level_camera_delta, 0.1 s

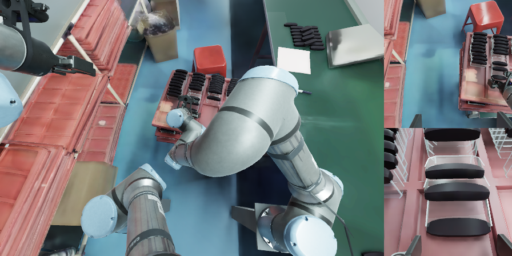R -56 844 479, 15 81 56, 96 0 -27, 87. L -336 339 329, 4 88 48, 100 1 -9, 87. Camera 1010, -5 91 40, 100 5 0

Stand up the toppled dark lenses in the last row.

R501504501506500497501 L500500500500500500501
